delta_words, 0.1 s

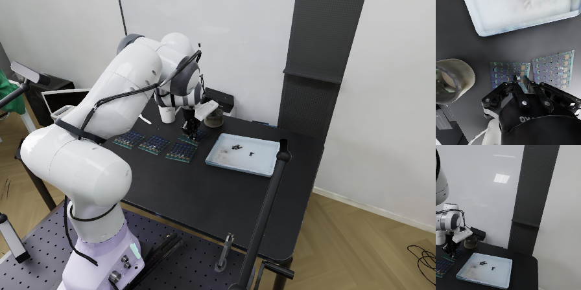R -130 835 1101, 0 100 -1, -53 -1 -85, 23. Camera 862, -1 63 78, 100 1 0

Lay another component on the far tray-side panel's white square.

R left 1 down 3 near 1 tipaway 0 close 23
